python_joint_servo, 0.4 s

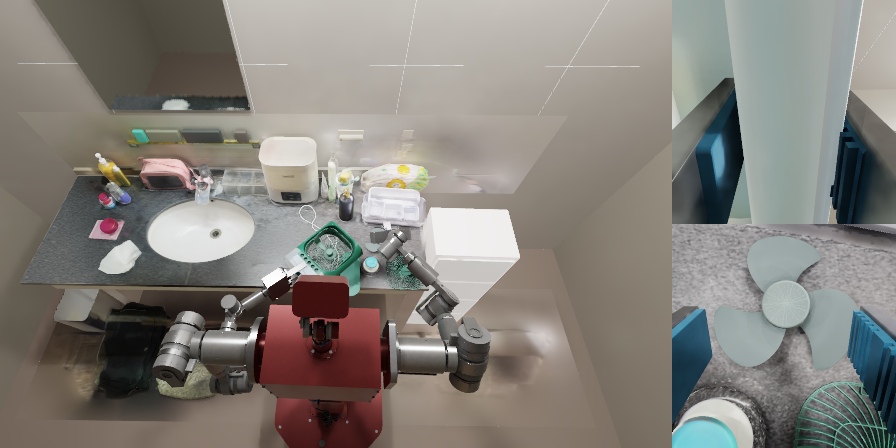R joints 145 -88 36 66 25 -77 -141, 560 -213 134, 50 8 -87, 15 -99 0, 57. L joints -69 -102 92 -105 -81 52 6, 391 113 161, 63 -78 -2, 0 -2 100, 25. Camera -191 -41 1434, 53 2 -85, 4 -100 0
right.servo_j([2.533, -1.540, 0.627, 1.148, 0.429, -1.350, -2.453])
right.gripper.move(0.057)
left.servo_j([-1.209, -1.776, 1.608, -1.840, -1.420, 0.906, 0.111])
left.gripper.move(0.025)

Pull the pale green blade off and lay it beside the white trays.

right.servo_j([2.533, -1.540, 0.627, 1.148, 0.429, -1.350, -2.452])
right.gripper.move(0.058)
left.servo_j([-1.197, -1.784, 1.575, -1.826, -1.490, 0.869, 0.179])
left.gripper.move(0.000)
